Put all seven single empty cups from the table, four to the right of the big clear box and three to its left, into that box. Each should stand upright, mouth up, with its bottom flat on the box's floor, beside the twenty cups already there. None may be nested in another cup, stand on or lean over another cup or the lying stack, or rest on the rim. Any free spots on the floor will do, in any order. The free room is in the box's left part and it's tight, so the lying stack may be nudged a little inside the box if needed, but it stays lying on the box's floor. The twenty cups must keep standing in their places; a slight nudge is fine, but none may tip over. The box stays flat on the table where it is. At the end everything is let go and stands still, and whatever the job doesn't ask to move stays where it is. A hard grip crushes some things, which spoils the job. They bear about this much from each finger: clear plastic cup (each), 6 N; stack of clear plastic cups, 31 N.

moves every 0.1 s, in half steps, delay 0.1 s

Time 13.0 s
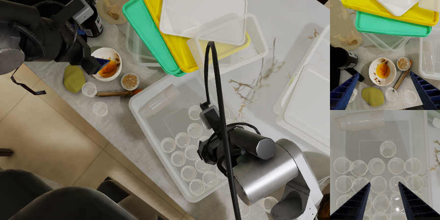C577 R531685274478590537586500552059e571629191 L456662330544582536565499424103e389641271

R524496446507504503500
R531500431504506502500
R518500455
R519498456501504502500
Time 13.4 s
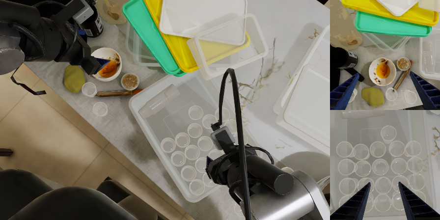C577 R536685263477589540587500549059e573626176 L456662330544582536565499424103e389641271

R526498445504504502500
R533500433504504502500
R521500455
R521500455503504501500
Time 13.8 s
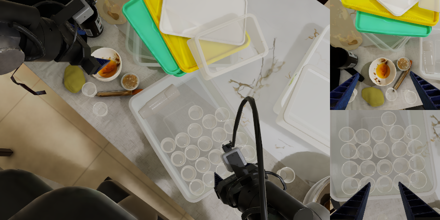C577 R541685252477587543588500548059e573619161 L456662330544582536565499424103e389641271

R526498445504504502500
R533502430501506502500
R524500456
R519504456501502502500
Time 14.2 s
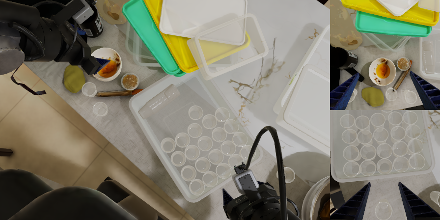C577 R546685242477586545589500545059e572609149 L456662330544582536565499424103e389641271

R521504455504502502500
R526510452
R519508464500504500500
R516506470
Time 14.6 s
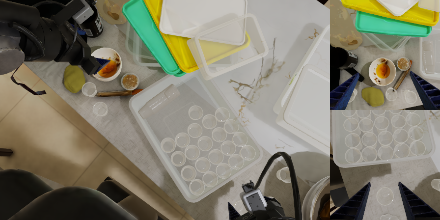C577 R549686234477585547590500545059e571602142 L456662330544582536565499424103e389641271

R511504481
R510508486
R510510489
R510512489
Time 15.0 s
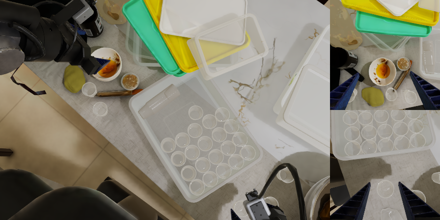C577 R551687230477585547590500544059e569598139 L456662330544582536565499424103e389641271

R508512490
R508512490
R508512490501502502500
R506510491
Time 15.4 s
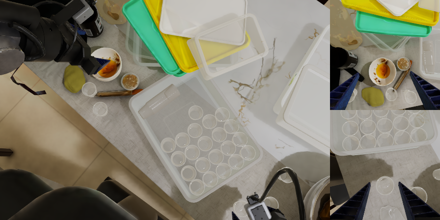C577 R552689229477585548590500544059e569597138 L456662330544582536565499424103e389641271

R506506494
R504500499
R504500502
hold
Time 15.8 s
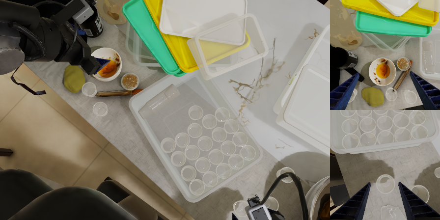C577 R552690228477584548590500543059e568597138 L456662330544582536565499424103e389641271

hold
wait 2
R500510500
R501520502
R500526500
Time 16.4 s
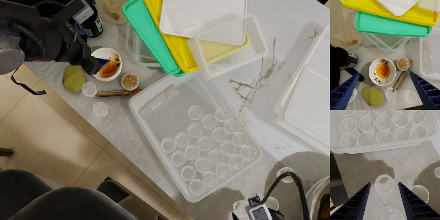C577 R552692228477585548590500543059e568599138 L456662330544582536565499424103e389641271

R501528502
R500524500
R500518500
R500508500500500500478
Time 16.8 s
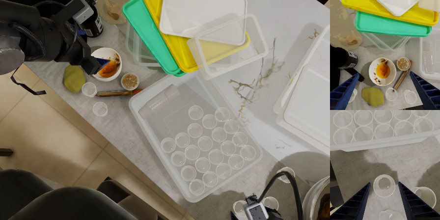C577 R552697228477585548590500543059e567603138 L456662330544582536565499424103e389641271

R500502500500500500478
R500500500500500500487
hold
hold
